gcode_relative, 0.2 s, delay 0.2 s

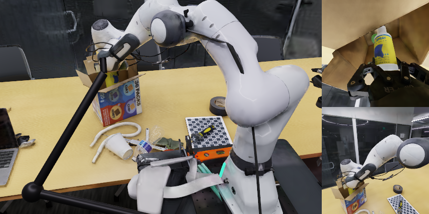R 712 434 232, 40 -2 -92, -9 99 -6, 66. Camera -510 338 922, 79 -11 -60, -13 -99 0

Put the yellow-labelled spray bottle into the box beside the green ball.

G91 G1 X0.0 Y-0.1 Z-4.7 A0.0 B0.0 C0.0 S25.9
